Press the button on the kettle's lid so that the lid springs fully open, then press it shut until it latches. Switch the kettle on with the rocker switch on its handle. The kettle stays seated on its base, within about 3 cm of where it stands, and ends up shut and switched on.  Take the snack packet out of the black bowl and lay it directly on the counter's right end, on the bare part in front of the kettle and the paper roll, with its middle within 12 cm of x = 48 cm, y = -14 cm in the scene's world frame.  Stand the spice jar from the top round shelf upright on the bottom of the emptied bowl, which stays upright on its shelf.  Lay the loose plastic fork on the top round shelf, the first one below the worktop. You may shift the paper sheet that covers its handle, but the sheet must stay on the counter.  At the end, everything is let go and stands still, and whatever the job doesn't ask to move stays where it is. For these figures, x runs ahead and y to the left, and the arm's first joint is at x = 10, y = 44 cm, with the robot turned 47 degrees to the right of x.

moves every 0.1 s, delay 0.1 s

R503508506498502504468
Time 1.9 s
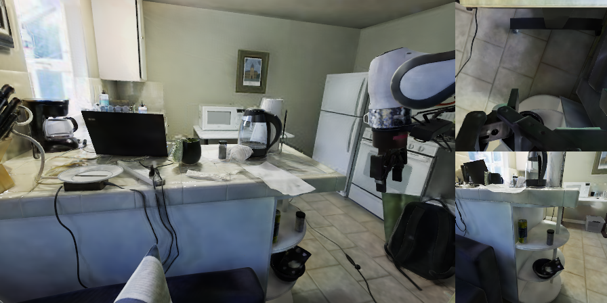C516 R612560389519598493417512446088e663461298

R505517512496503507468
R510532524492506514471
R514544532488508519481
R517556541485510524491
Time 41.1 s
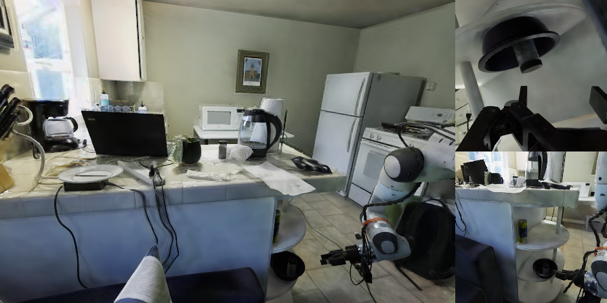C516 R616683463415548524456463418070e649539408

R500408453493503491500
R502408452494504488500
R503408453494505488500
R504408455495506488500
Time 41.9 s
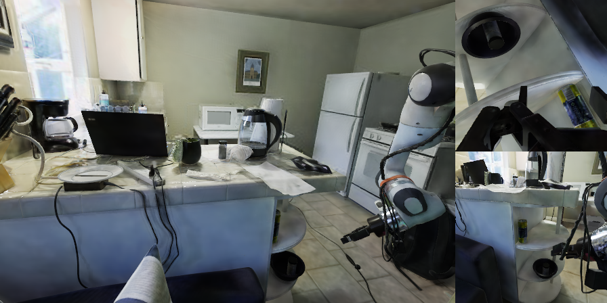C516 R621636440431568524440464429070e642483388

R492403481499503494500
R490401486500503495500
R487401492502502497500
R485400496503502499500
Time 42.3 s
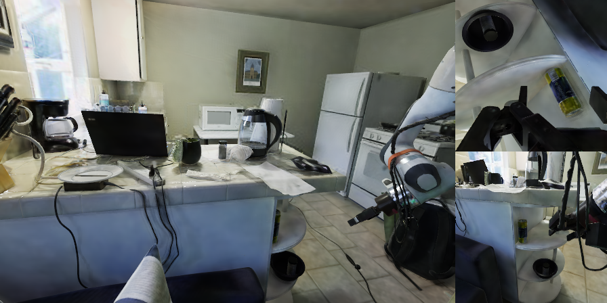C516 R620615435436573524435465432070e644465367

R483401502503502500500
R482403506504502500500
R478405512504502500500
R474408517505502499500
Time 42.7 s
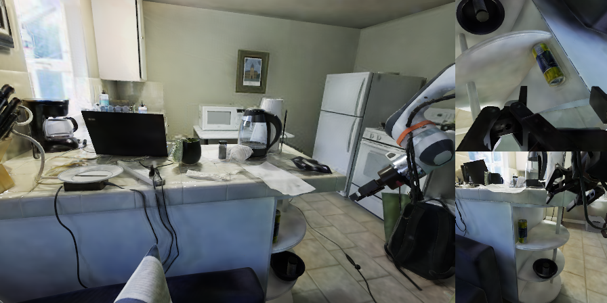C516 R616589435437573525433465434070e649455341

R471412524506502499500
R469416530506502498500
R466422539507501497500
R463426548507501496500
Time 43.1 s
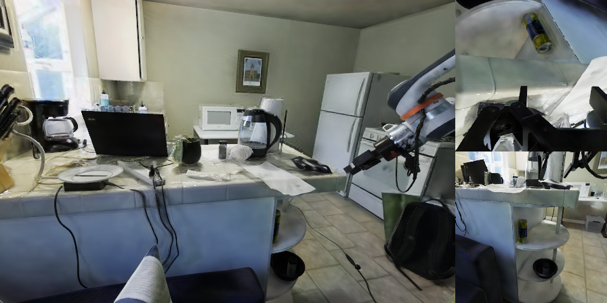C516 R608564440437572530431467435070e653454323

R460433556507501495500
R457439562507501495500
R455445568507501495500
R454451572507500494500
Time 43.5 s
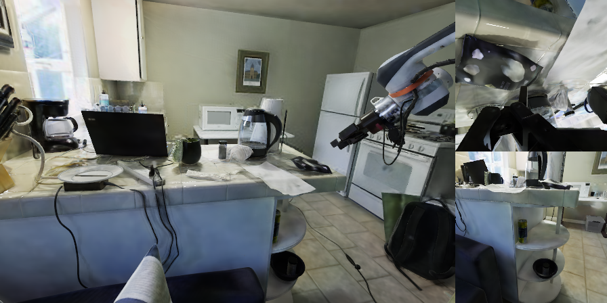C516 R598544452441572536429474435070e651454321

R452456576506500494500
R451457578506500494500
R450458580507500495500
R450457580507500495500
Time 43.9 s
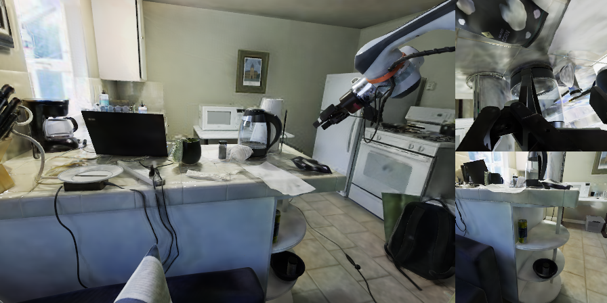C516 R586530468445572542426483435070e646454330

R450457580507500495500
R450456580507501495500
R451457579507501496500
R452459577506501496500
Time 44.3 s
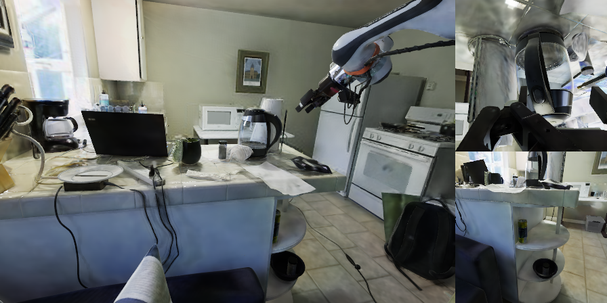C516 R573517485451572548424492435070e641456343

R456465569505500497500
R459471562504499497500
R467479550502499498500
R474484541
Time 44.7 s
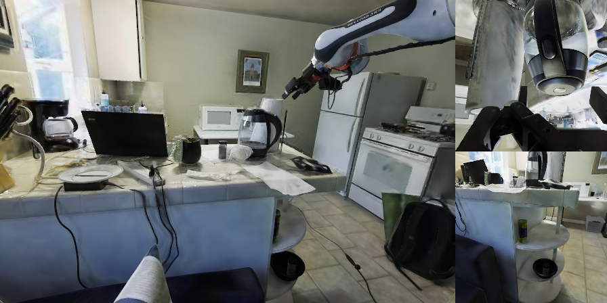C516 R562506501454570554423498436070e636460356

R483491529
R490496521
R494500515499498498500
R495502511499498498500
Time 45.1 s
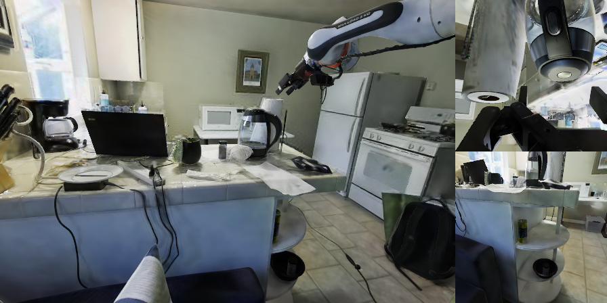C516 R558502507454569555423499437070e634463363

R495503509499498498500
R496503508499498498500
R496501508
R497498508
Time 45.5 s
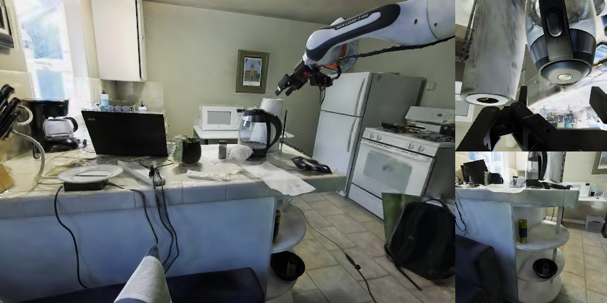C516 R558503508454570554423499436070e633464364

R498495505
R499495502
R500496500
R501498498
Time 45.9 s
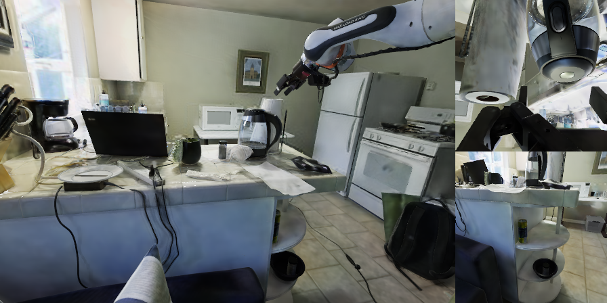C516 R557503510454570554424500436070e632465366

R501500498
R501501498
R501501498
R501501498
R501501498
R501501498
R501501498
R501501498
R501501498
R501501498
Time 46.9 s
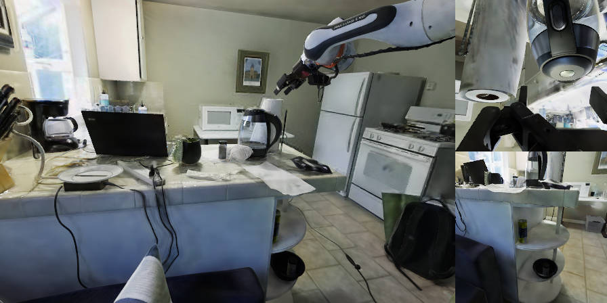C516 R557503510454570554424500435070e632465366

R501500498
R501499498
R501499498
R501499499
hold
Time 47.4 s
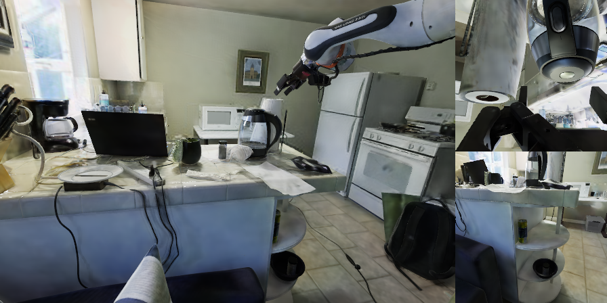C516 R557503510454571554424500435070e632465366

hold
hold
hold
hold
R490502506500500500460
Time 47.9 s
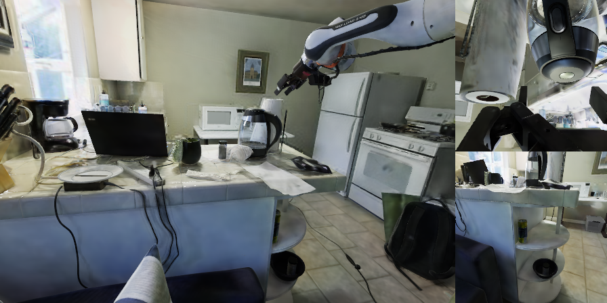C516 R557503510454571554424500435070e632465366

R481505512500499500460
R467509520500499500460
R457512530500499500460
R451514537500499500460
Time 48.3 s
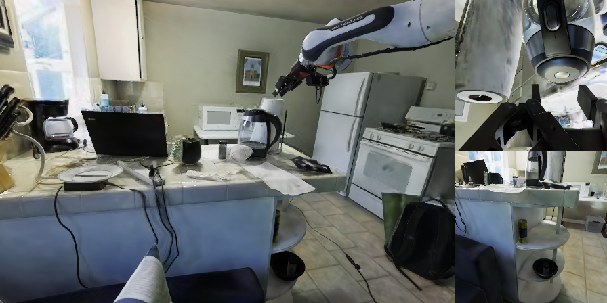C516 R553504510454571553425501434042e631467368

R448516541499500501464
R453515541499500501474
R457513539499501501484
R467517534499501501494
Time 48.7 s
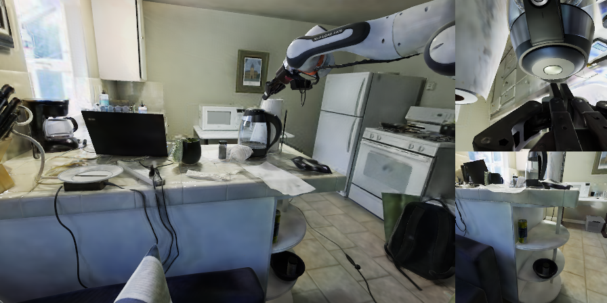C516 R539508517452571552427501432004e624475377

R474522530
R484525523
R490526518
R495521514500503501500
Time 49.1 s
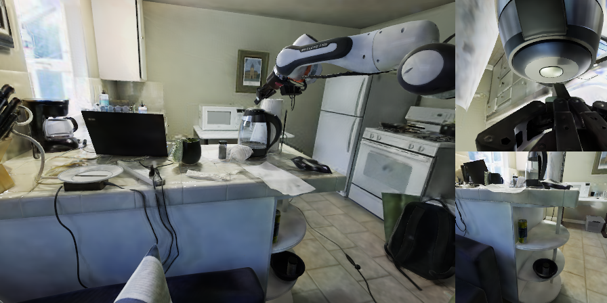C516 R532515522452571551428501431001e618485384

R497516512500503501500
R498509511501503502500
R499506509501503502500
R499506509500503501500
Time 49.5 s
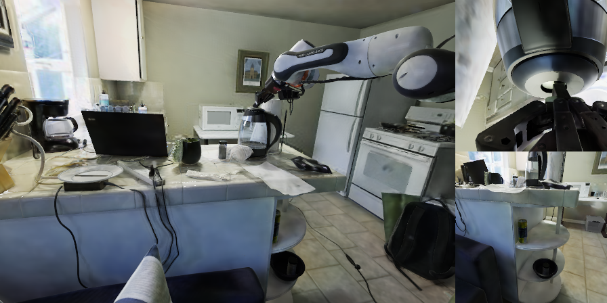C516 R531518523452571551428501431001e617487385

R499507508
R499508507
R499508507
R501498506
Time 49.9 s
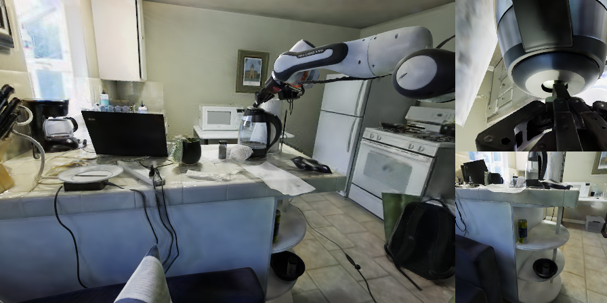C516 R531519523452571551427501431001e617487386

R503488505
R509476499
R514469493
R521470485
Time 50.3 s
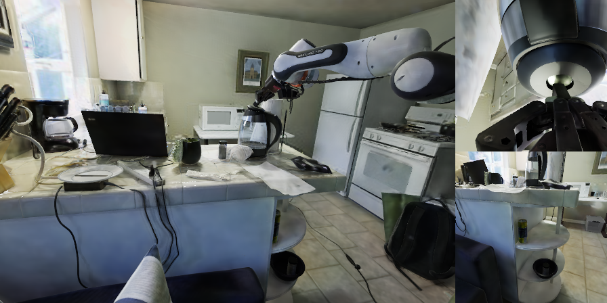C516 R532516525452570553426501433001e617487386

R527472479
R527479476
R526486475497499500500e524466478
R519493477496498500500e520473482
